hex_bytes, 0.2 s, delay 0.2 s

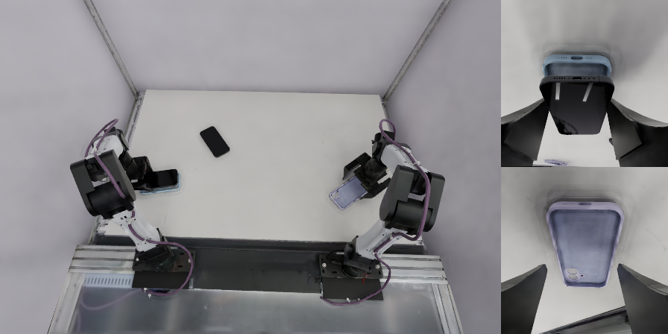R 382 908 434, 2 99 10, 56 7 -82, 89. L -384 911 459, -2 100 -3, -16 2 99, 72. Camera 949, 0 87 49, 100 0 0

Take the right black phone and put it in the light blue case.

8038048017FA80580000F8007F981C800800800633
